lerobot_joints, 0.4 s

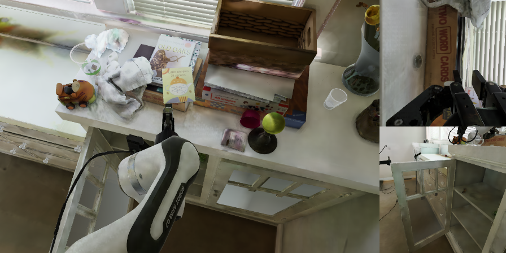R joints 7 6 -16 -115 145 157 -57, 730 -104 460, 97 6 -24, 24 -2 97, 22. Camera 332 -178 1112, 46 1 -89, 3 -100 0
{"j1.pos": 7.1, "j2.pos": 6.1, "j3.pos": -16.3, "j4.pos": -115.4, "j5.pos": 145.1, "j6.pos": 157.4, "j7.pos": -56.9, "grip.pos": 25}

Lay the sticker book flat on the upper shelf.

{"j1.pos": 6.9, "j2.pos": 12.6, "j3.pos": -16.6, "j4.pos": -108.7, "j5.pos": 146.3, "j6.pos": 156.2, "j7.pos": -57.9, "grip.pos": 25}
